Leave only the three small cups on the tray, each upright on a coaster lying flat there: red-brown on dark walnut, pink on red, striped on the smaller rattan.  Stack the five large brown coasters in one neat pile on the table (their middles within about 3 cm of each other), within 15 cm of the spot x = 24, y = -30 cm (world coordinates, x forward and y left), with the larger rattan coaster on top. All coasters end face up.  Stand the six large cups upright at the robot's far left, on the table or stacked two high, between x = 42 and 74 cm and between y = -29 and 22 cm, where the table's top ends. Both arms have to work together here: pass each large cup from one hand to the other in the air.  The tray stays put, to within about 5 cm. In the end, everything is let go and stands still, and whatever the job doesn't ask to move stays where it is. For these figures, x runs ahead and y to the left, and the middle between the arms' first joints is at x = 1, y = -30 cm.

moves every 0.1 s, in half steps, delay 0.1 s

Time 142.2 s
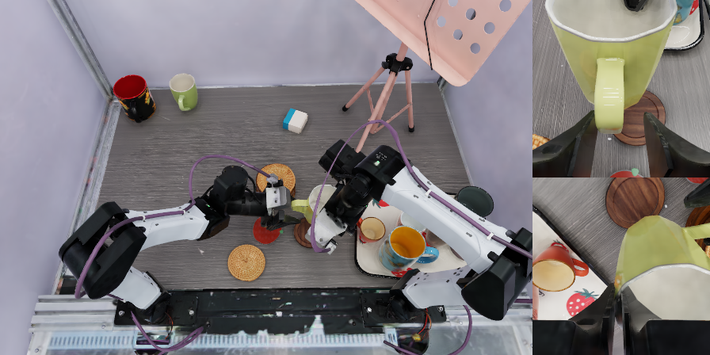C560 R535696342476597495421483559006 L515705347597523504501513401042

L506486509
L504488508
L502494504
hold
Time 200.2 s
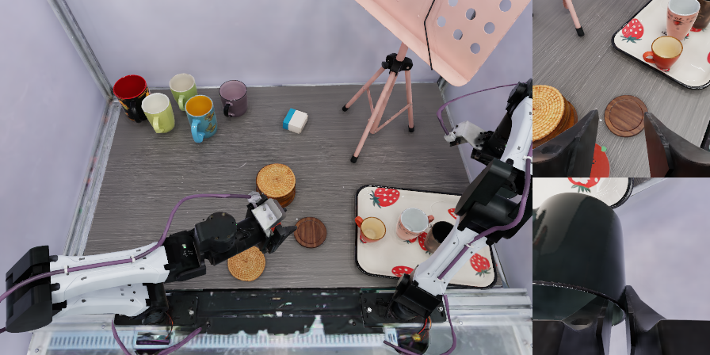C560 R638694367509599496547500588011 L508685335584516551551507414043

L499504502
hold
hold
L503496500
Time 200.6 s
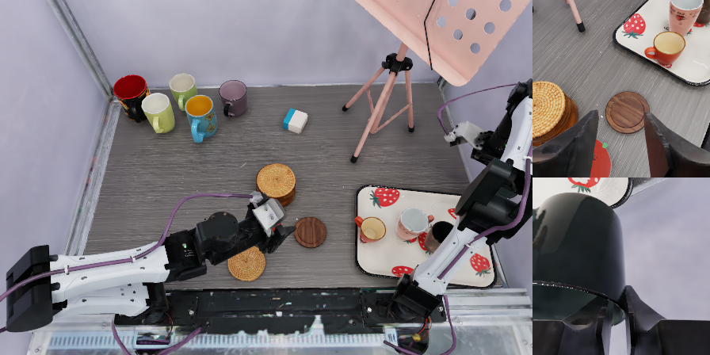C560 R638694367509599496547500588011 L508686335584518551551507414043

L503496500
hold
L500496500
L500496500
L500494500
R485488497507500497490 L500496500
R470474493512500497490 L500496500
R442454481519500494490 L500496500
R416432467526500491490 L500496500
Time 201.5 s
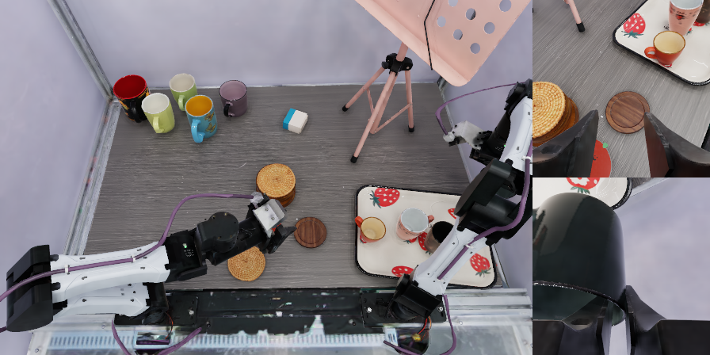C560 R637694367510599497546498589011 L508687335584518551551508414043

R388412450533502492490 L500496500
R371404443537502492490 L500496500
R357416439536502498490
R347432440533500506490
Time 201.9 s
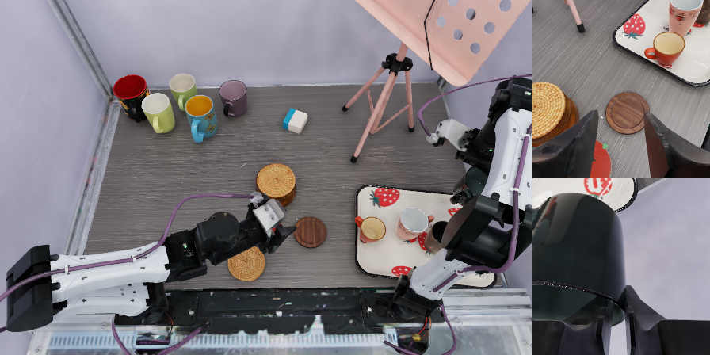C560 R621680361516598513543481588011 L508686335584518551551508414043

R344456450528498515490
R347472460525496523490
R354488474522496528490
R357498487521494532490
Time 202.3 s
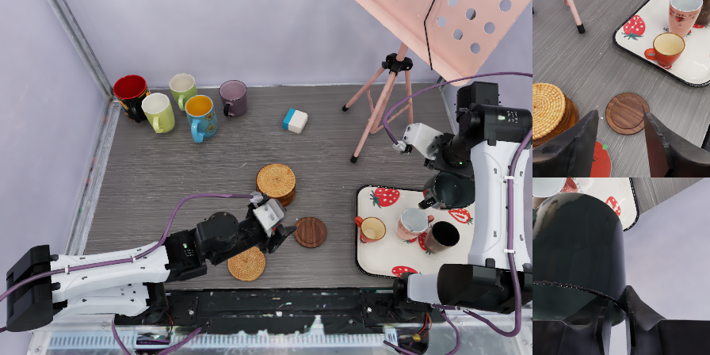C560 R597669354512595529536468587011 L508686335584518551551508414043

R361510494516494533490
R364516501514494532490
R359530512510494531490
R352540522504492532490
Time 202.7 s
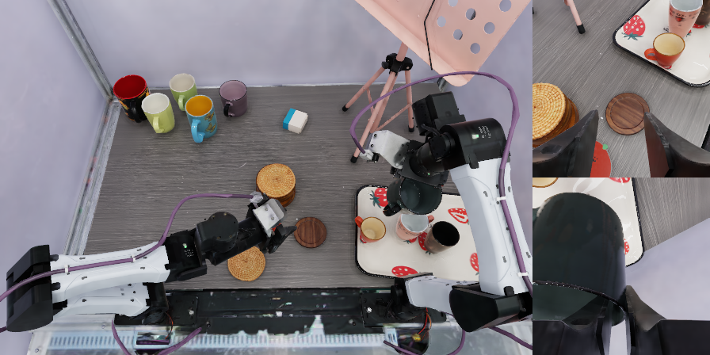C560 R576669351499594535531467589011 L508686335584518551551508414043

R347566528490490527490
R342588535479488522490
R352616539466488513490
R362628539458488507490
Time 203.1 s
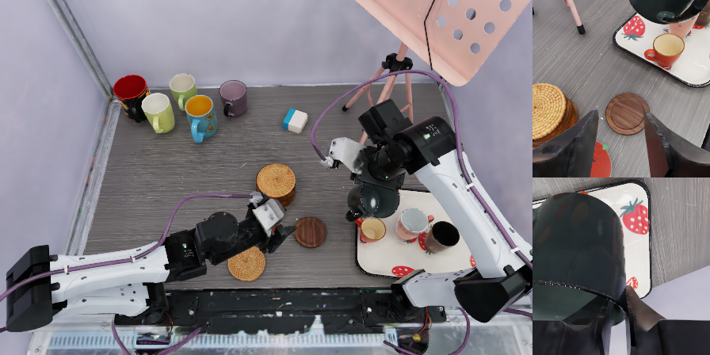C560 R556678353490596527524476594011 L508686335584517551551508414043

R385618534460492504490
R403604526463494503490
R426570521475496504490
R440542519483496507490
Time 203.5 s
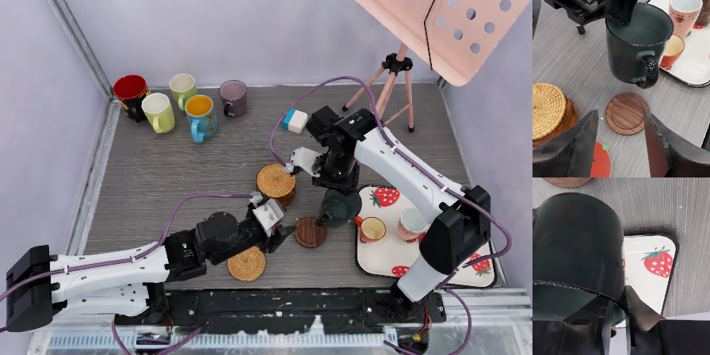C560 R541698358496600504518497598011 L508686335584517551551508414043

R457516511493498510490
R470504503496500512490
R479500495496500512490
R482498494497500510490
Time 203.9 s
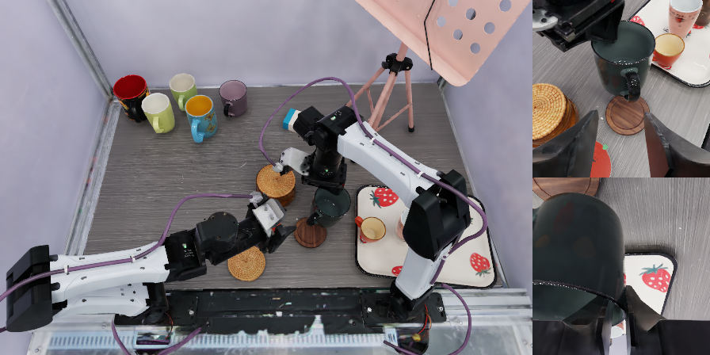C560 R537702361497600500516500599011 L508686335584517551551508414043

R482498494497500510490
R482498494497500510490
R483498496497500510490
R486498495497500508490
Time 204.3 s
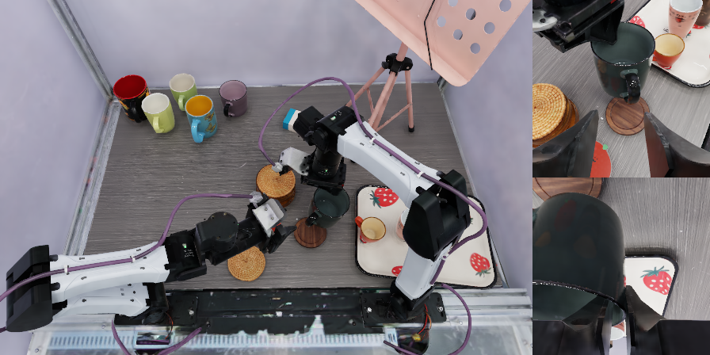C560 R536702361495600499516501599011 L508686335584517551551508414043

R492496497
R496496499
hold
hold
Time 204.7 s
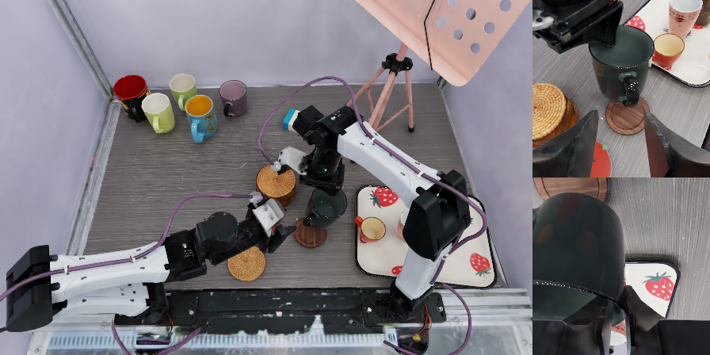C560 R534702360492600498516503599011 L508686335584517551551508414043

hold
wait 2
L507490515504490488500
L515478528509478474500
L527502531509470474500
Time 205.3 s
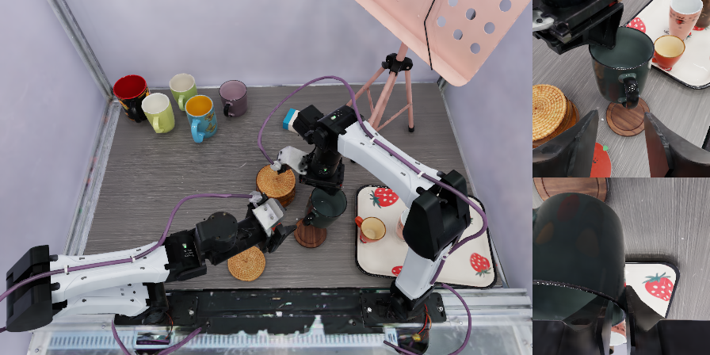C560 R534702360492600499516503599011 L508684336584515553552507415043

L532540528505468479500
L535580520499474494500
L533594516497478500500
L530582514497488505500
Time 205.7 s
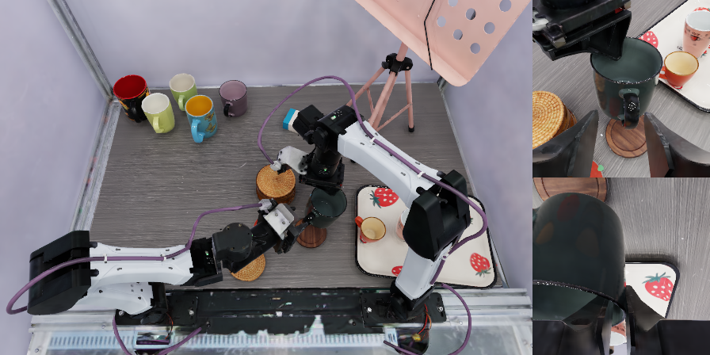C560 R534702360492600499516503599011 L515691338578509562561508421043

L528572513495496507500
L517556514495498507500
L514544518495498507500
L511526513495498504500
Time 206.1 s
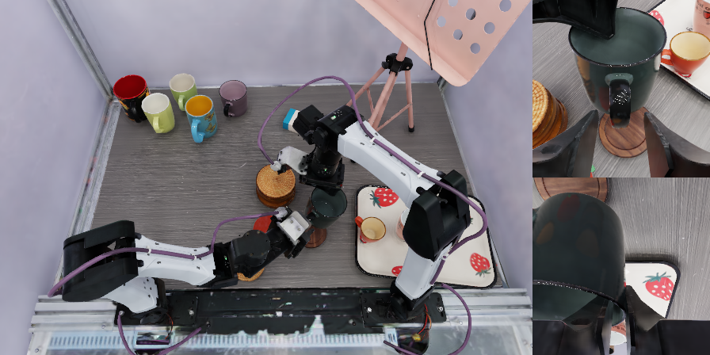C560 R534702360492600498516503599011 L519703339576514564563511423043

L507512510
L509500509
L507498507
L507500507
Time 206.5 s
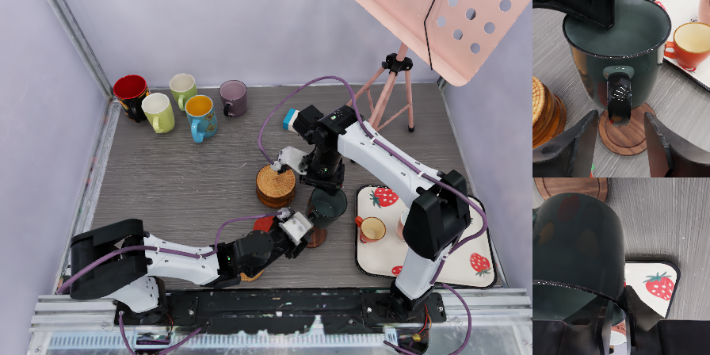C560 R534702360492600498516503599011 L519705340575516564563512423043

L507500507
L505502506
L503504502
hold
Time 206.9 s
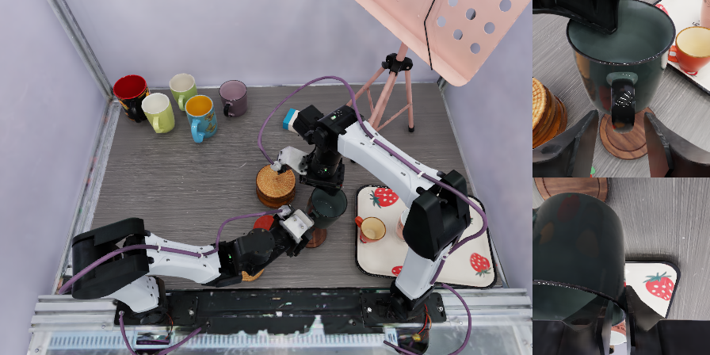C560 R534702360492600498516503599011 L519705341575516565564511424043

hold
hold
L500500500500500500460
L500498500500500500460
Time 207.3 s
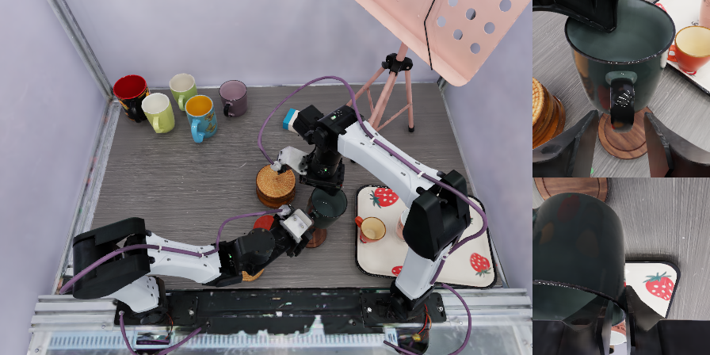C560 R534702360492600498516503599011 L520705341575516564564510423036

L500500500500500500472
L499498502500500500487
L499498502500500500487
L499498502500500500487
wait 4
R501502498500500500524
R501502498500500500524
